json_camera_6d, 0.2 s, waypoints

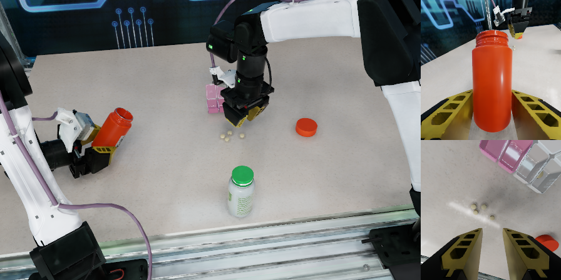R 78 -46 852, -3 69 73, 79 -43 44, 31. L -228 5 808, 77 -23 59, 56 68 -47, 52. Camera 620, -1 -71 -70
{"right": {"position": [0.078, -0.046, 0.852], "rotation": [-0.615, -0.586, 0.528, 0.788, -0.432, 0.439], "gripper": 0.031}, "left": {"position": [-0.228, 0.005, 0.808], "rotation": [0.299, -0.693, -0.656, 0.561, 0.684, -0.466], "gripper": 0.052}}

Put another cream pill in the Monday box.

{"right": {"position": [0.079, -0.038, 0.858], "rotation": [-0.610, -0.592, 0.527, 0.792, -0.430, 0.434], "gripper": 0.032}, "left": {"position": [-0.228, 0.004, 0.808], "rotation": [0.299, -0.692, -0.657, 0.561, 0.684, -0.466], "gripper": 0.036}}
